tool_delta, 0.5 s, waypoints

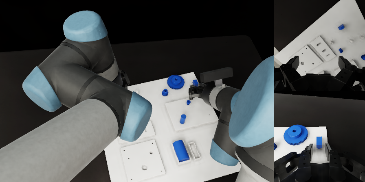R 213 725 513, -19 68 70, 96 0 26, 27. L -54 606 351, 16 98 -7, 40 0 92, 85. Camera 755, 0 82 57, 100 0 0

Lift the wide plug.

R505500496500500500473 L490520506500500500491
